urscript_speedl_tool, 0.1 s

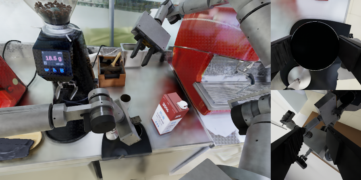R 50 247 406, -34 43 -84, 85 52 -8, 41. L 63 514 260, 40 90 17, 39 0 -92, 70. Base. Head -30 48. Camera 574, 10 71 70, 99 -14 0

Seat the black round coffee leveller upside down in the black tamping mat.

speedl(in_tool([0.000, 0.000, 0.000, 0.00, 0.00, 0.00]), a=5) # right
rq_move(113) # right
speedl(in_tool([0.000, -0.007, 0.023, 0.01, 0.03, -0.02]), a=5) # left
rq_move(152) # left
set_base([0.000, 0.000, 0.00])
set_head([0.00, 0.00])
